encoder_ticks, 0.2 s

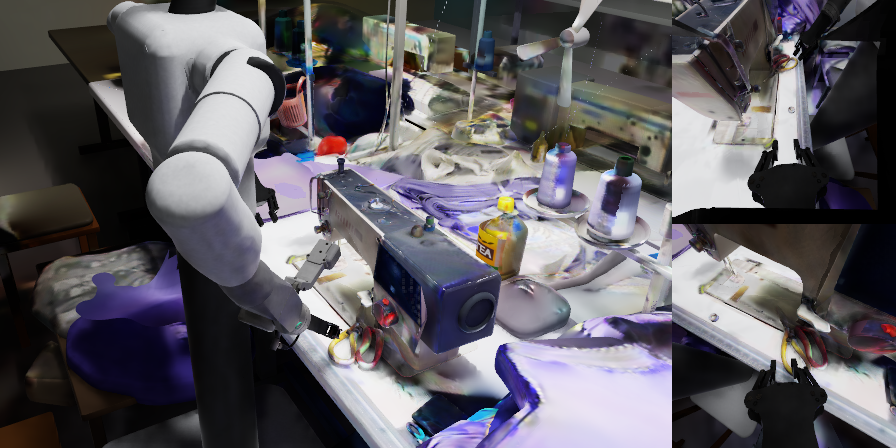R joints -80 55 -3 -120 21 -11 -11, 123 -238 55, 62 37 -69, 52 -86 0, 28. L joints -12 84 71 -124 -26 -6 -21, 164 117 107, 7 -79 -61, -100 -9 0, 29. Camera -333 -1072 795, 43 76 -48, 87 -49 0
1138,2679,2010,685,2292,1926,1928,28,1916,3009,2857,633,1753,1983,1808,29

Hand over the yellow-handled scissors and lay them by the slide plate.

1142,2679,2008,683,2292,1929,1927,27,1916,3009,2857,633,1753,1983,1808,28
